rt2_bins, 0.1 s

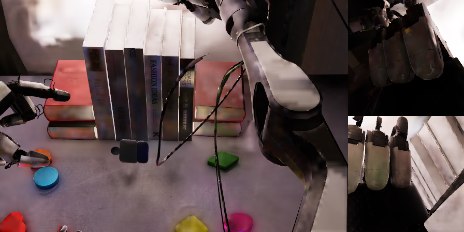R 745 -113 272, 37 -4 -93, -56 -80 -19, 98, tips 32 135 72, 36 9 81, 25 77 8, 41 75 -4, 54 73 -18. L 450 130 197, -23 -97 -5, 87 -23 45, 96, tips 30 -133 79, 29 -9 84, 24 -73 13, 39 -71 1, 53 -71 -12. Camera -119 -83 796, 71 0 -71, 0 -100 0

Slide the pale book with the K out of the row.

0 128 128 128 128 128 128 0 128 128 128 128 128 128 128 128 128 128 128 128 128 128 128 128 128 128 128 128 128 0 128 128 128 128 128 128 128 128 128 128 128 128 128 128 128
